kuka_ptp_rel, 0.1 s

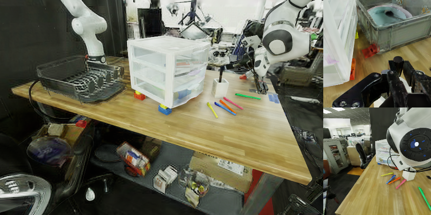R joints -19 40 3 -100 117 150 40, 764 -161 174, 85 23 -48, 26 -97 -1, 14. Camera 180 530 445, 74 -39 -54, -46 -89 1

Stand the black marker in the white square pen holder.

PTP_REL {A1 -0.07, A2 0.50, A3 -0.01, A4 0.13, A5 0.43, A6 -0.22, A7 -0.60}
GRIP(0.3)
